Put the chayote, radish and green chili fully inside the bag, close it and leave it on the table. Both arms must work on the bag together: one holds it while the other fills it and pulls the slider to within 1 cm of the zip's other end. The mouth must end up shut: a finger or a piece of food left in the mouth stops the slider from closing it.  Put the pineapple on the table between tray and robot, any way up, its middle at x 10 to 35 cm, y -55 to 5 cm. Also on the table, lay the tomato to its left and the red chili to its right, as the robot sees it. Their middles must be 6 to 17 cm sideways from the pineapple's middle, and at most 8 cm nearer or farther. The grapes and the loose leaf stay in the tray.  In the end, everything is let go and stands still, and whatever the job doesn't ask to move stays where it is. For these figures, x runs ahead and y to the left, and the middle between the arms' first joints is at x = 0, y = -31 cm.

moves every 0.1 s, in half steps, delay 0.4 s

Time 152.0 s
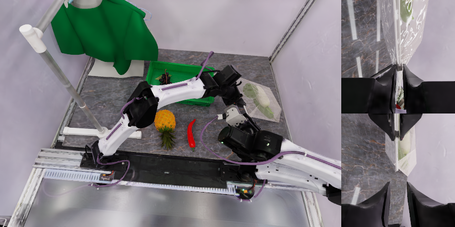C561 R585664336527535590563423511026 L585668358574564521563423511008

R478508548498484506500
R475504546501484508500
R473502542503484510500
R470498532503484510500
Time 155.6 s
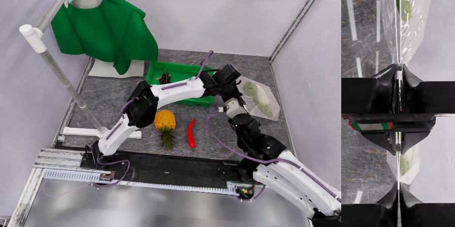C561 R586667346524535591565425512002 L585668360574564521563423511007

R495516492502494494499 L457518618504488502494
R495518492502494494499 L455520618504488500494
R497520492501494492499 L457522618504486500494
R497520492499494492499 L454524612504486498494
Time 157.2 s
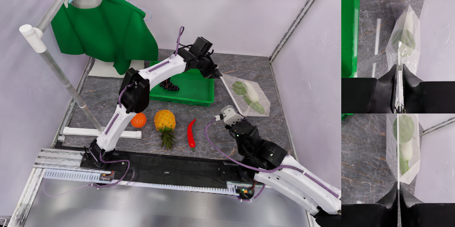C561 R580669344510531594564425518002 L564667399571563533561423516007

R506512498497502492499 L496524532500494500494
R504510498498502494499 L496522530500494498494
R502504498 L496518524500494500494
L497512516
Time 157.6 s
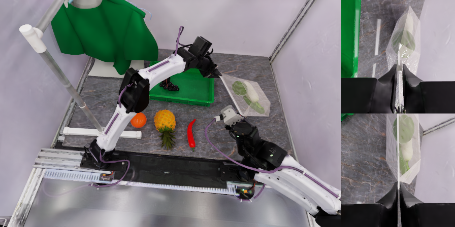C561 R580669344510531595564425518002 L564667399571563533561423516007

L501508510
L501506508
L499504508
L498502506
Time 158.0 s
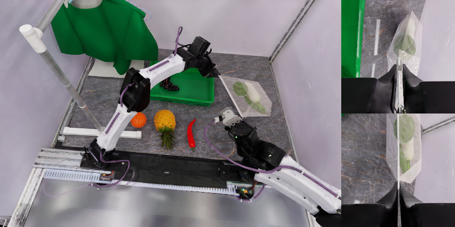C561 R581670343511531594562424518002 L564669402571562533560422517007

L498502506
L498500506
L498502506
L498500506
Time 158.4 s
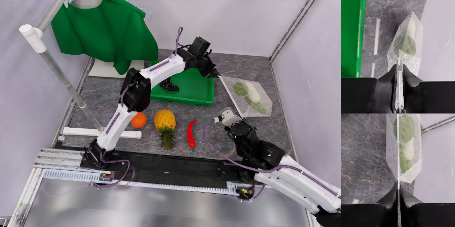C561 R581671343512532594561423518002 L564670402571562532560422517007

L498502506
L498502506
L496500506
L496500506
L496500506
L496500506
L496500506
L496500506
L496500506502498500520
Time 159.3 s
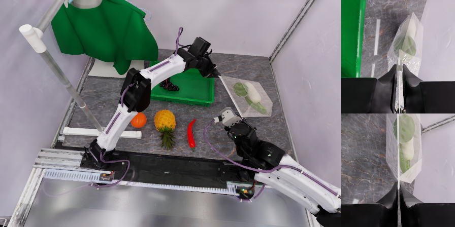C561 R581671343512532594561423518002 L564670402571563533561422517007

L496500506502498500520
L496500506502498500518
R496494504 L504506476492510499500
R494492506504498506499 L516510451488518499500
R494492504504498506499 L520512444486520499500
R492492505504498506499 L518510446488518499500
R492492505504498506499 L516508451488516499500
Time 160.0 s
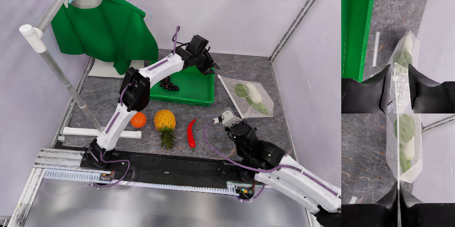C561 R582672343513533593560422519002 L561669410567560544559421518025

R494492504504498504499 L509506463490512501500
R494494504 L492486475494508498500
R494496502 L479472486
R496498502 L455452483502502500500
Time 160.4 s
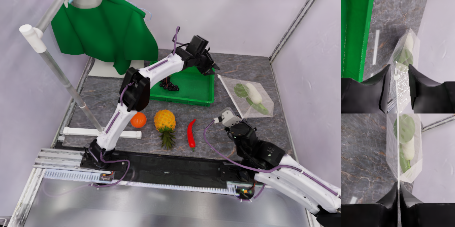C561 R582671343513533594560422519002 L562670408568561541560422518026

L440424479508502497500
R505504516502508498499 L408404475522508502500
R510510531502512496499 L382396477535516507500
R516524557501522488499 L360398481549522512500
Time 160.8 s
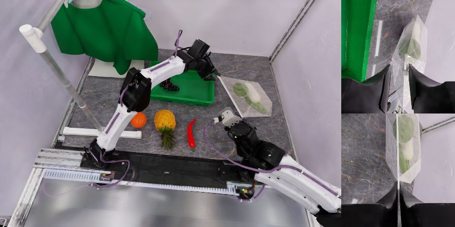C561 R581671343511532594560423519002 L562674402568565533562424520026

R516542575499524482499 L352402483555526516500
R508560582496524480499 L354416479556528520500
R502560582501522484499 L364426478556530522500
R498550572509518491499 L384446481548528522500
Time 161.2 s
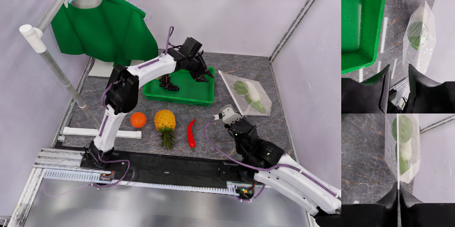C561 R582669346516530594562423514002 L549666394567567532566426515026

R501542562516518495499 L398464482540524521500
R506540548516518495499 L425480490529518518500
R507536540518520497499 L443492494521514514500
R507542534514520495499 L464496503513508511500
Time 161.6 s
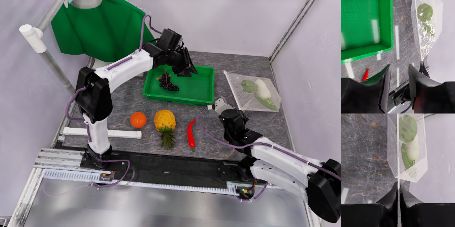C561 R584680358532533589553416512002 L528653389567563539571431490026

R507542534514520495499 L478498506509506507500
R506530530514518497499 L483496507506502506500
R506522526512516499499 L487494509506500504500
R507510512508510501499 L487492511508500501500
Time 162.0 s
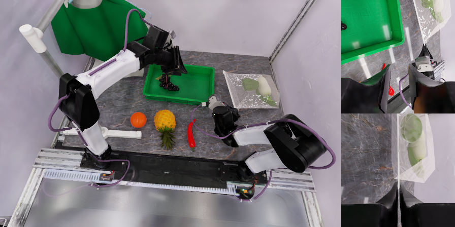C561 R583690366540530586549413508002 L518649386566563541574438475026

R506504504504506502499 L487490513508500501500
R508502497502504500531 L489490513506498500500
R508504495500504500531 L493490509
R508504493498504498526 L496490504
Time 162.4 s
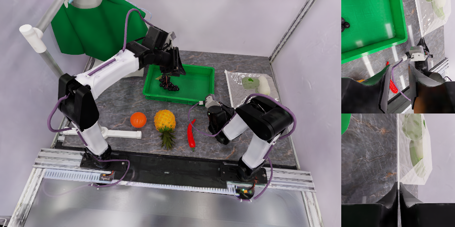C561 R583695371547525585547412500002 L517649385565564540575440473026

R509508491496504496500 L500492502
R509508491496504496500 L500496502
R510508493496504496500 L502500504
R508508493 L502502504
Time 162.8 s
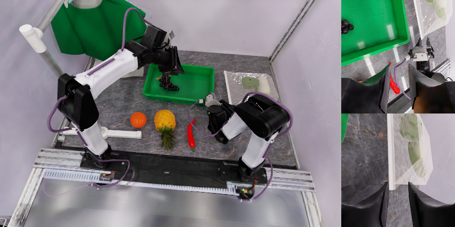C561 R582695372547523585549413497031 L516649386565564541576441473026

R504508494 L502502504
R502506496 L502502504
R500504496 L502502504
R500502498
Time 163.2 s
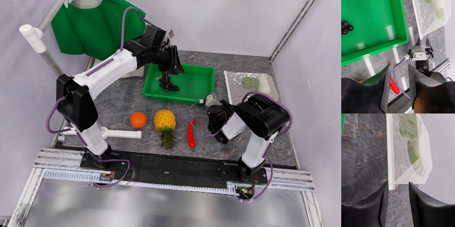C561 R583695371549523584548412497032 L516648386565563542575441472026

R489496489
R479492482 L500504502
R467474466500496502500 L500504500
R455456457502490502500 L500504500
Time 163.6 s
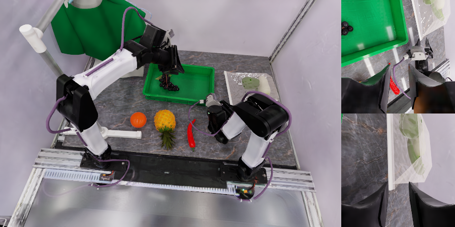C561 R584695371550524583547412497032 L516648387566563542575440472026

R463430457504482504500 L500504500
R478424454500474500500 L500504500
R494428454496470494500 L500504500
R495436458491466491500 L500504500
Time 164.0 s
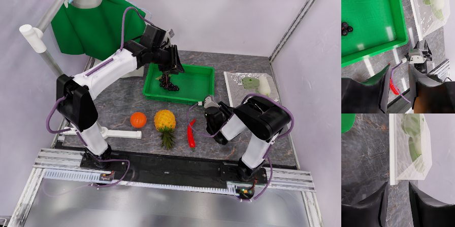C561 R581694368548525584547412499032 L516648387566562542575440472026

R490460469487466487500
R488486477483470483500
R491512485481476481500
R491526491481482481500
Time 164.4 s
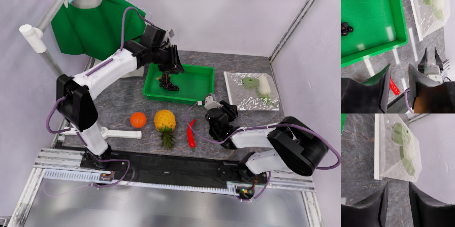C561 R576679363539520590553415496032 L516648387565562543575440472026

R491524493485486487500
R490518495489488491500
R490514497492488495500
R490512499494488496500
